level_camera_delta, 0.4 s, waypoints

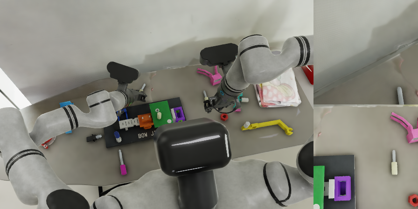R 180 737 386, -4 98 17, 97 0 22, 29. L -64 849 508, 24 77 58, 93 -1 -37, 12. Camera 870, 0 88 48, 100 0 0

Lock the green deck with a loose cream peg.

R500500500500500500499 L512455481483504484488
